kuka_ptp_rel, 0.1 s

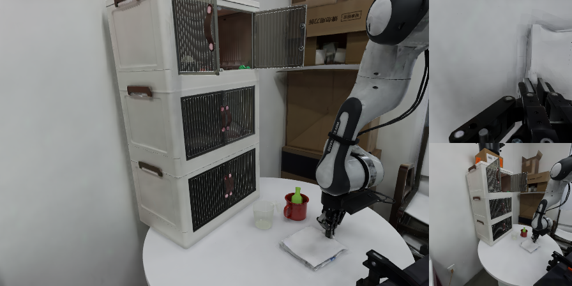R joints -24 63 2 -111 -12 173 -14, 499 -170 27, 1 0 -100, -6 100 0, 9. Camera 1 491 596, 86 -42 -29, -45 -89 -6

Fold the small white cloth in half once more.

PTP_REL {A1 6.61, A2 -2.25, A3 -4.78, A4 -2.81, A5 0.19, A6 1.59, A7 3.52}
GRIP(0.0)
